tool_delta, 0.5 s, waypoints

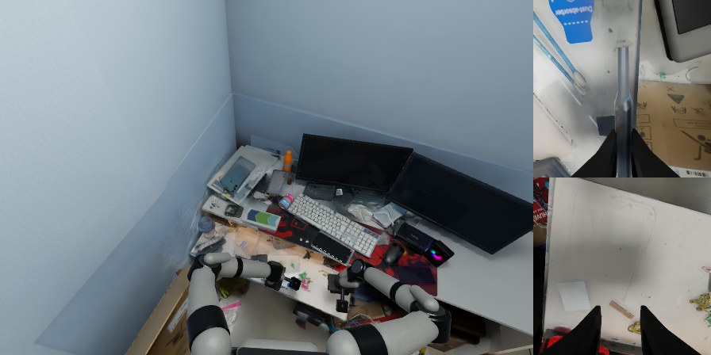R 336 1161 366, 1 100 0, -99 1 14, 26. L 75 1209 410, 1 100 1, -36 1 -93, 9. Camera 1259, 2 76 65, 100 -3 0

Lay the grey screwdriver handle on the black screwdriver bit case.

R500500500500500500501 L356451492499499481494
